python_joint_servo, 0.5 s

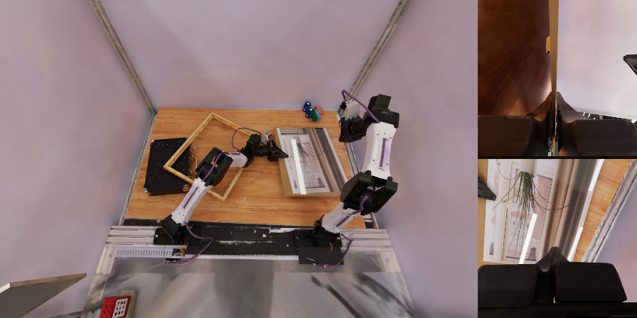R joints -21 97 104 -70 -22 -35, 364 -400 239, 53 20 -83, 33 -94 -1, 0. L joints -39 152 101 40 42 -84, 393 -201 51, 13 -98 -14, 4 -13 99, 4. Camera -167 14 959, 51 2 -86, 1 -100 -2
right.servo_j([-0.364, 1.698, 1.818, -1.223, -0.383, -0.617])
right.gripper.move(0.000)
left.servo_j([-0.689, 2.656, 1.763, 0.702, 0.736, -1.460])
left.gripper.move(0.004)

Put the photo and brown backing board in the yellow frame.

left.servo_j([-0.690, 2.650, 1.770, 0.713, 0.733, -1.466])
left.gripper.move(0.000)
